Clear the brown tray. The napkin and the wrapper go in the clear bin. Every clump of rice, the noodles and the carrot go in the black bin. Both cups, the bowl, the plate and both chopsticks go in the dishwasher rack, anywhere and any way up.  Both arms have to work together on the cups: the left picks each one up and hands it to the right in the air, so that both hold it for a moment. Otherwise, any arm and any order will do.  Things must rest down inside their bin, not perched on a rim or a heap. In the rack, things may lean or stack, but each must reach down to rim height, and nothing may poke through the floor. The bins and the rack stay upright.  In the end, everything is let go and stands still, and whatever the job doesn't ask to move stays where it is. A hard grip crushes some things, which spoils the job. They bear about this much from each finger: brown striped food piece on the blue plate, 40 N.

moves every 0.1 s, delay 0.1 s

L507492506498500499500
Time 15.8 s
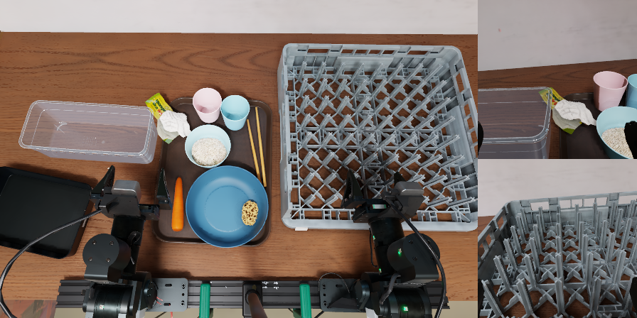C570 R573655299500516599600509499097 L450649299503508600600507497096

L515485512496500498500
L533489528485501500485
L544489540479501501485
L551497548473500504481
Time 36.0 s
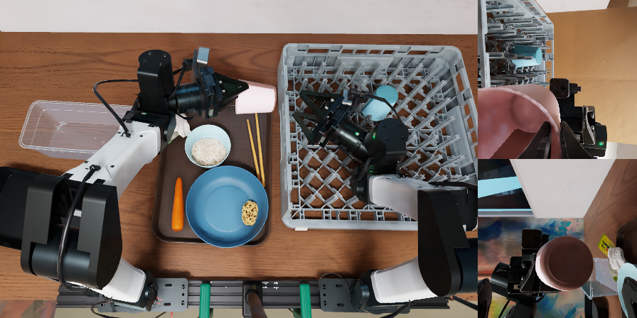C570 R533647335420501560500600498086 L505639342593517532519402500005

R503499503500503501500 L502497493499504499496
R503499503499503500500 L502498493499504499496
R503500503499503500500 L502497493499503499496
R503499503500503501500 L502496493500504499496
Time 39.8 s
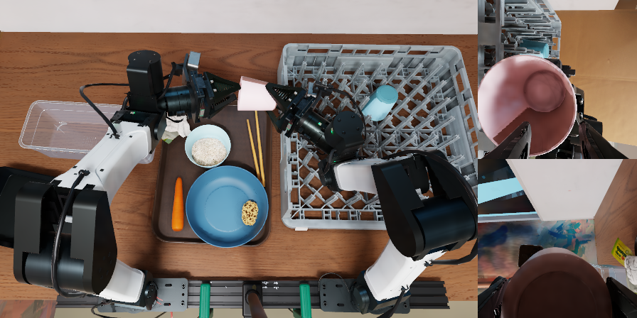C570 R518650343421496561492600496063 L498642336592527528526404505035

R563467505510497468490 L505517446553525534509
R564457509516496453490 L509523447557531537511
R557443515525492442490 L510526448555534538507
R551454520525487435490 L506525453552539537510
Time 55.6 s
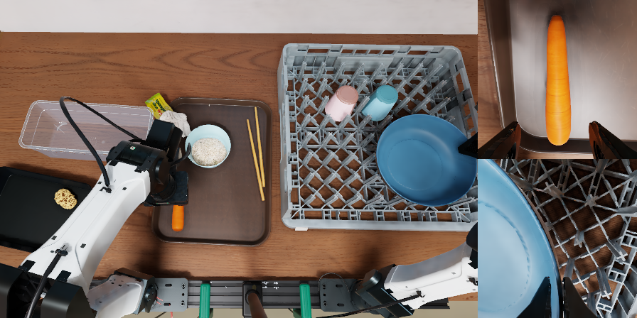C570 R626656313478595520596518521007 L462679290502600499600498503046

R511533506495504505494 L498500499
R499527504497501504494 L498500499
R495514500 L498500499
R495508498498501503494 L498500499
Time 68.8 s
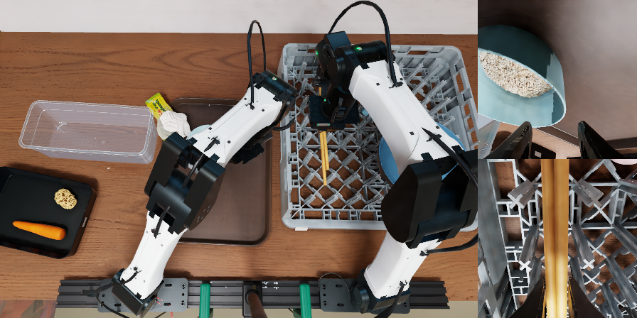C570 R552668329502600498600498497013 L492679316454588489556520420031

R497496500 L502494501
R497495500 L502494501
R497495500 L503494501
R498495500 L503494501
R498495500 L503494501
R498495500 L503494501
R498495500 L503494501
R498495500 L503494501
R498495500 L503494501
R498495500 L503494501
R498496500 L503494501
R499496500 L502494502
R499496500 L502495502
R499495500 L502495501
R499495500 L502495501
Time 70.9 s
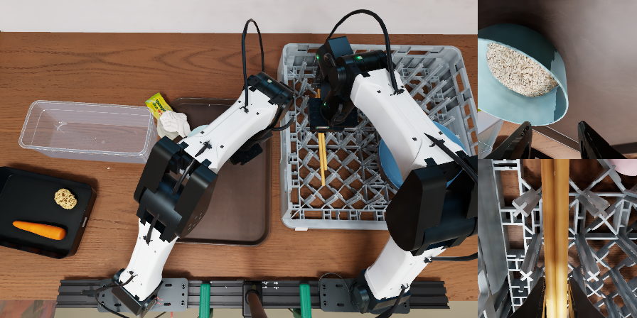C570 R551673330500600505600500499013 L491678316458591496556522420031

R501546494494501499490 L483519497499500504500
R501538496495501499490 L488519496497500503500
R501531496496501499490 L491522493494499503500
R501522497496501499490 L493519494494499503469
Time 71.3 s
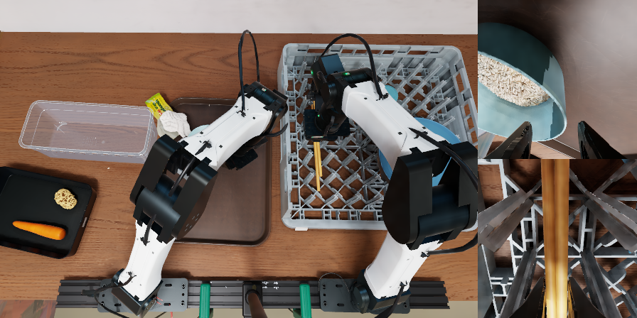C570 R551684330500600503600500499013 L489683315457590494556522420031

R501516496496501499490 L494518494495499503469
R501512497496501500514 L493517495495499503492
R501510497496501500510 L493517495496499503500
R502489503500501500507 L493517495496500503500
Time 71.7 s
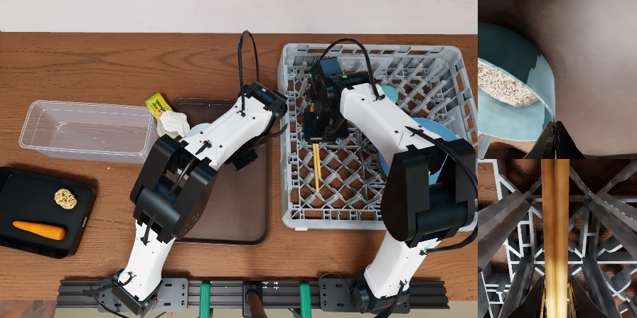C570 R552685330501600502600499499023 L489683314458590494556521420000

R501469509504501502500 L492517495496500503500
R501455511505501502500 L493495495501500503500
R499446511506501502500 L494475495507500502500
R505432507507501502500 L488450496513497498500
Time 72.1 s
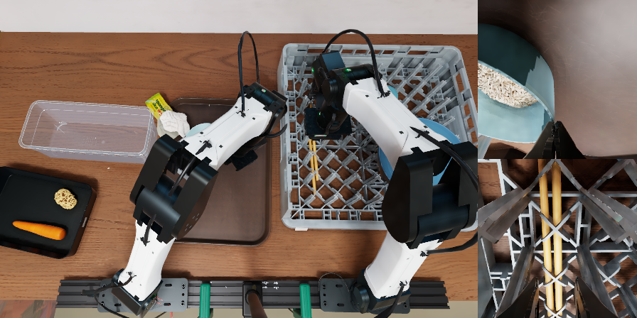C570 R552676329501600501600499499022 L489682314458590494556521420000

R512423502508502502500 L481428497518494495500
R527430491511505501513 L469429486517486491500
R540440481514507501513 L458441475513478490500
R555458471517510499522 L441471467505468491500
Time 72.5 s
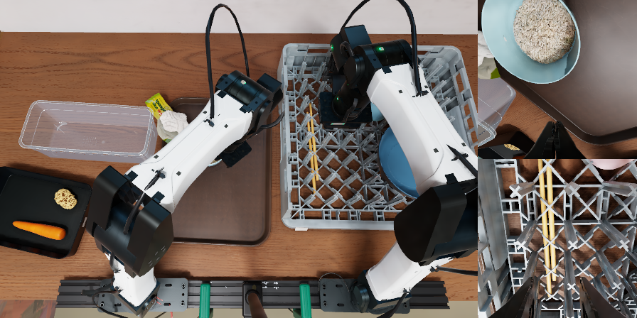C570 R558654327499599511600501495034 L482656310468594509566529431000

R564475464518512497516 L434495463500462492500
R564486465517512496520 L428509461498457492500
R561489465514511494513 L428512461498455492500
R553491469512509495518 L427510464502451490500
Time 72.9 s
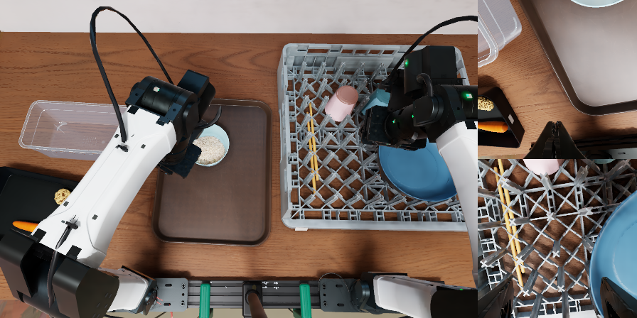C570 R578646314503595532598503480062 L457653298475597497591523466000

R548491471512508496512 L427509469506447490500
R538493477509506497512 L426508481509447491500
R529495482507504497506 L427507492512449492500
R516505493500502498500 L424508510511458493500
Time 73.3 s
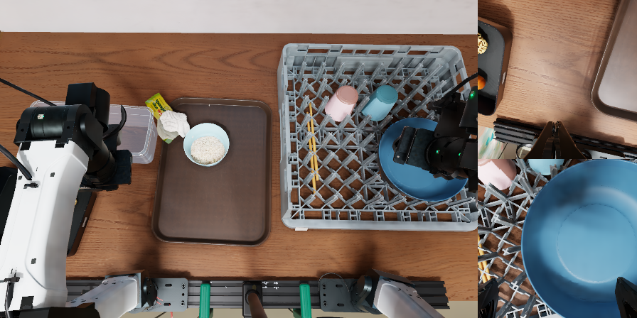C570 R592642306512589544596502471080 L429653292486599499595514527000

R509515499494502499500 L422509522509466494500
R505514502494501500500 L422508531508471495500
R505512501495501500500 L422506534509473496500
R504507500497502500500 L423504534510475497500
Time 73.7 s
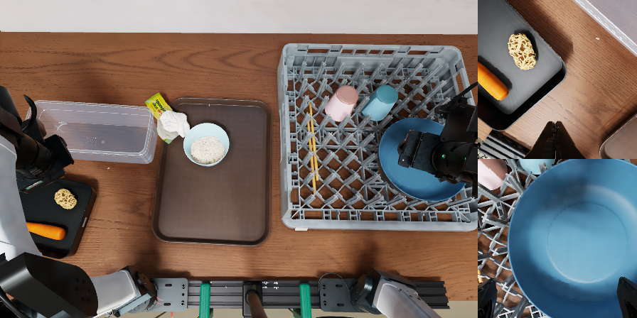C570 R593644306512590542596501471080 L401653299488599506578506562000

R504506500 L423504535510476498500
R504506500 L425507534509477497500
R504506500 L426509533508478496500
R504506500 L426513533508477496500
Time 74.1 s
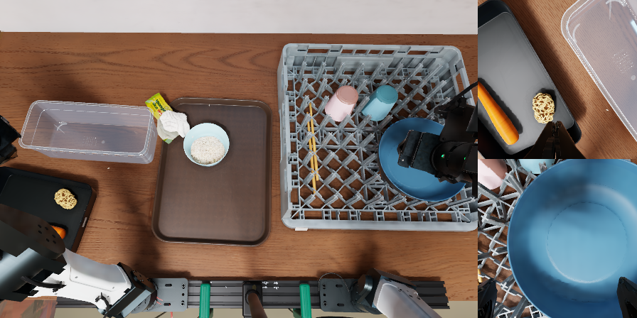C570 R593644306512590542596501471080 L375652310485598514561498579000

R504506500 L426517533507477495500
R503505500 L449525520513482500500
R503505500 L472533507519487505500
R504505500 L502529488526494511500
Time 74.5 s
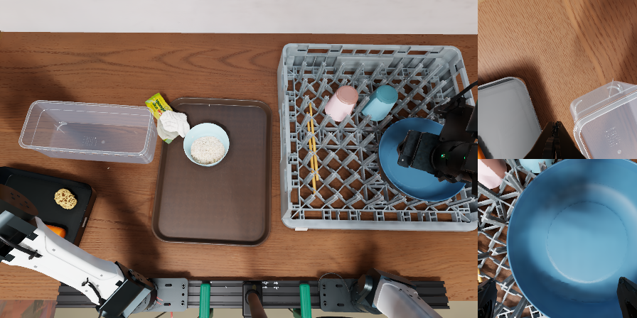C570 R593645306512590541596501471080 L353659320477594526546487588000

R504505500 L518513478532497518500
R503505500 L525504474534499521500
R503505500 L527509473532501519500
R503504500 L526523475526502513500
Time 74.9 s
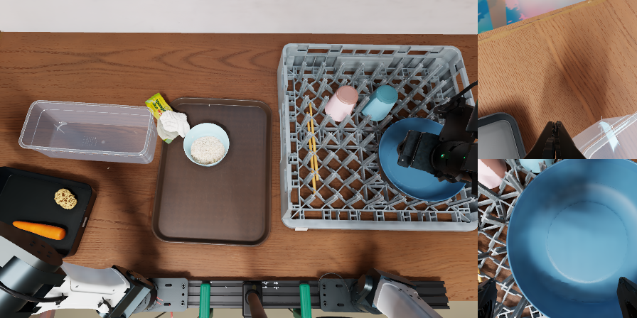C570 R593645306512590541596501471080 L355656314448561561553468578000

R504504500 L525532477521502508500
R504504500 L523537480518502505500
R503504500 L521540481516502503500
R503504500 L520538482515502502500
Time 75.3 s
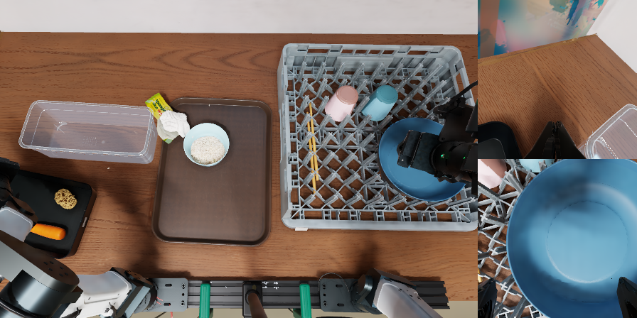C570 R593645306512590541596501471080 L360659309440529574563460567000

R504504500 L520540482514502501500
R504504500 L519533483513502500500
R503504500 L516531485511501499500
R503504500 L512528489504501497500
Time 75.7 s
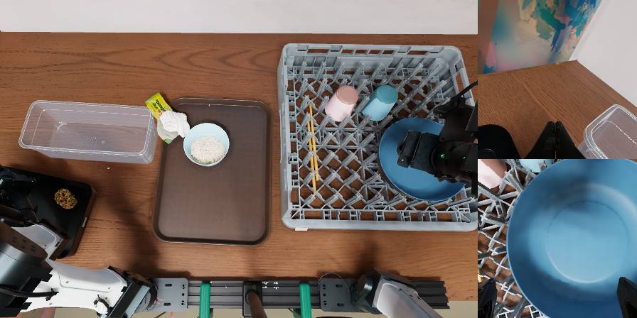C570 R593645306512590541596501471080 L364663304439506579570457557000

R504504500 L508526493499501495500
R504504500 L506517494498501496500
R503504500 L505514495498500496500
R503504500 L505515495498500496500
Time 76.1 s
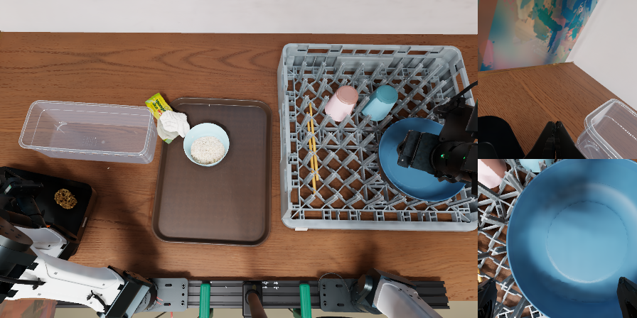C570 R593645306512590541596501471080 L365665304440506580570456556000

R504504500 L505515495498500496500
R504504500 L505515495498500495500
R503504500 L505516495498500495500
R503504500 L505515495498500496500
R504504500 L504515495498500496500
R504504500 L504515495498500496500
R503504500 L504515495498500496500
R503504500 L504515495498499496500
R504504500 L504515495498499496500
R504504500 L503513495498499496500
R503504500 L503510496499499497500
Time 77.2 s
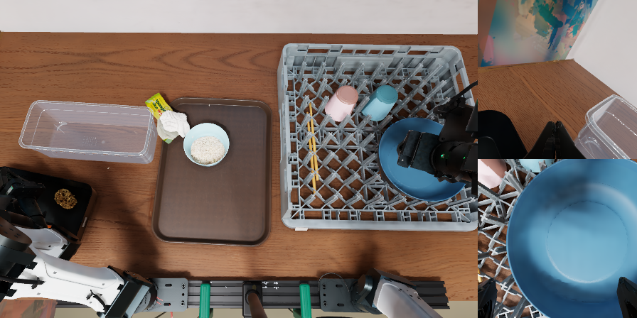C570 R593645306512590541596501471080 L366667303440507580570456556000

R504504500 L503510496499499497500
R504504500 L502510496499499497500
R503504500 L502510496499499497500
R503504500 L502510496499499497500
R503504500 L502509496499499497500
R504504500 L502509496499499497500
R504504500 L502509496
R503503500 L502509496
R503503500 L502509496499499497500
R503503500 L501508497
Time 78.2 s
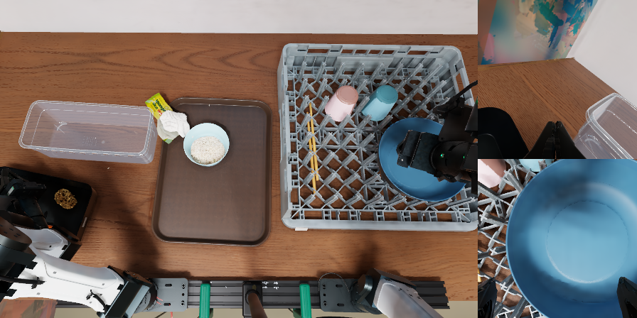C570 R593645306511591541596501471080 L366668303440508580569455557000

R503503500 L501505498
R503503500 L500504498
R503503500 L500503498
R503502500 L500503498
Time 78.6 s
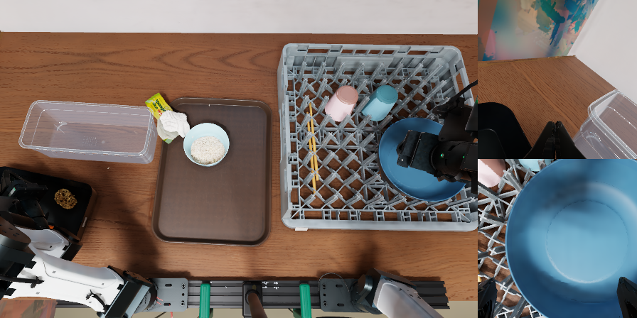C570 R594646306512591540595501470080 L366668303440509579569455557000

R502501500 L500503499
L500503498
L500503498
L508487501499502500500
L516471504498504501500
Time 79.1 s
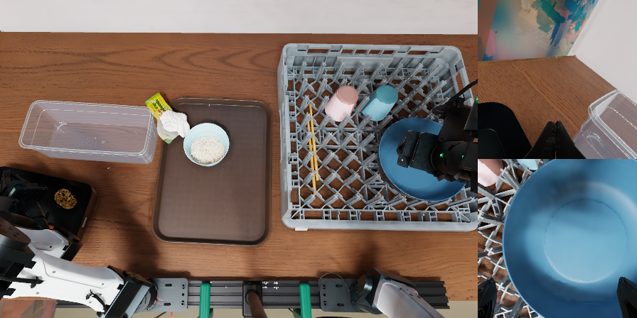C570 R594646306512591540595500470080 L367670303440512579567454558000

L541461501492510502514
L563460499486515503506
L577467499481519505500
L575467501480520510500
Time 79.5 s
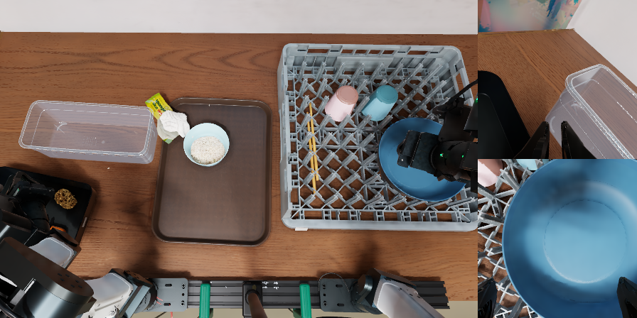C570 R594646306512591540595500470080 L384663300451533581568456559003

L577476501477522511507
L577483500475523510507
L574486504471526512506
L571493506468528512500
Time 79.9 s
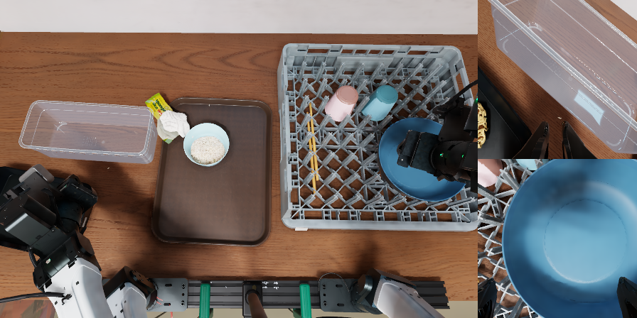C570 R594646306512591540595500470080 L416664298478561576583471548010

L566494510465532516505
L562496512464533519500
L561494519467536524506
L563494524470537527500
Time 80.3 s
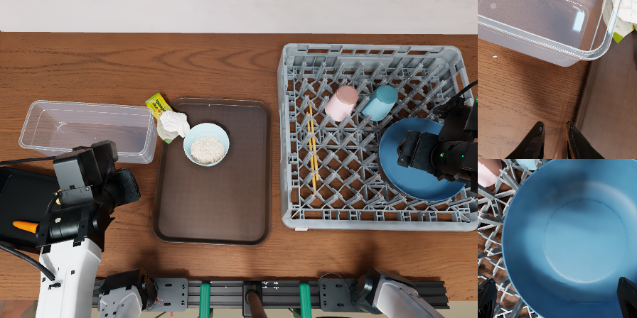C570 R594646306512591540595500469080 L443667300498590544599495514017

L567494528475538528505
L570493531479539528500
L573493533483539527505
L575495534485540526500
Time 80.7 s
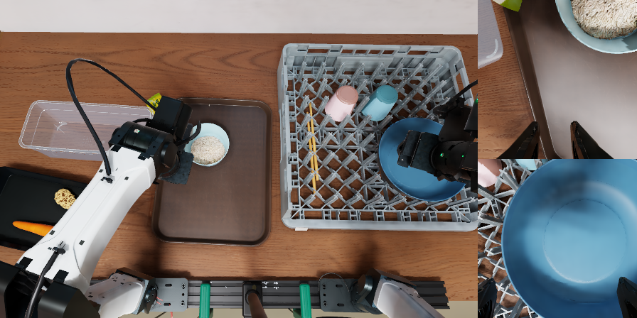C570 R594646306512591540595500469080 L469669306485598512592518465023

L573502533483540525505
L570507532481540526500
L546515524483531521500
L524519518486522516500
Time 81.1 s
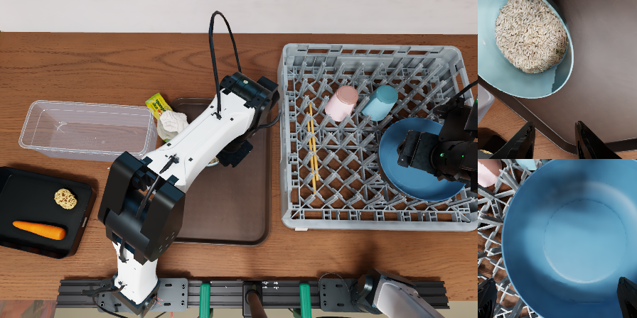C570 R594646306512591540595500469080 L492673315462592497564524427027

L505513507490511508500
L498510505494504502500
L497504502
L498501502
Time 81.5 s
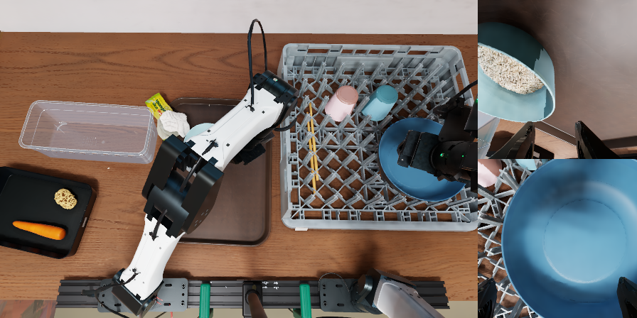C570 R594646306512591540595500469080 L492677315456589491557520420027

hold
hold
hold
L495502503503501501500
L489502505506502501500
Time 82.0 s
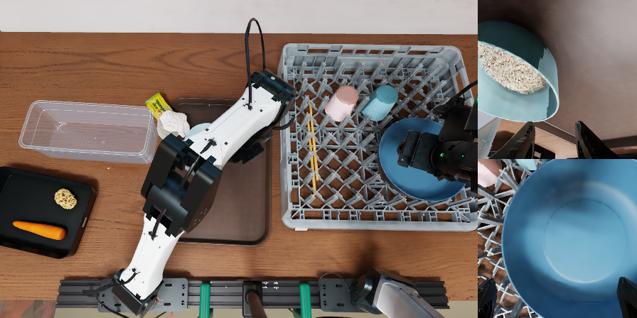C570 R594646306512591540595500469080 L492677316456589491557520420027

L484511502505501501500
L481512500504501501500
L484506500504501501500
L487502500504502501500
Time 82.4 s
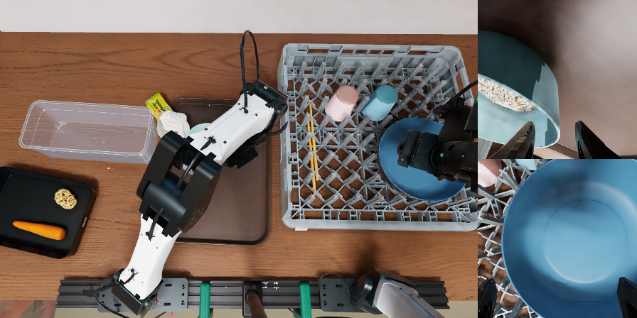C570 R594646306512591540595500469080 L488686315455589491557521420027

L493503497501501500500
L497506495498500500500
L498503496498500500473
L499502497499500499473
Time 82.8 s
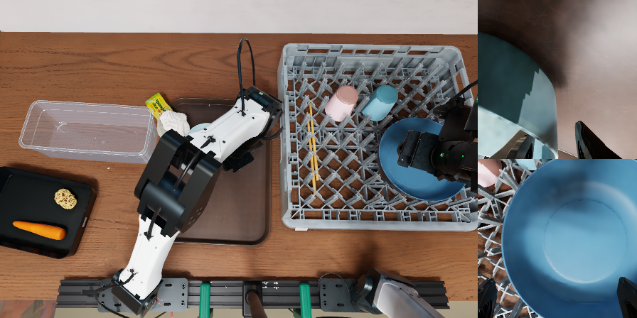C570 R594646306512591540595500469080 L487689314455589491556520420008

L499502498499500500492
L499502497
L499502498
L499502498
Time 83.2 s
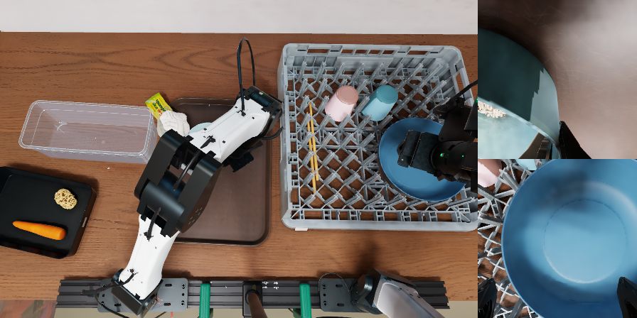C570 R594646306512591540595500469080 L487689314455589491556521420004

L502480502502500497497
L505458505505500495497
L505449506506500495497
L505446509509500494497
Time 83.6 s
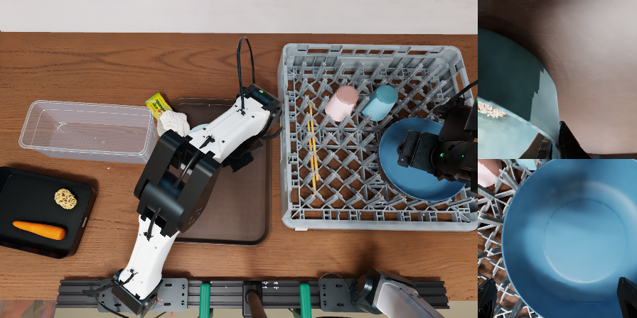C570 R594646306512591540595500469080 L487684313455589488556518419004

L501470505505500497497
L498495500501500501497
L497503499
L497502499
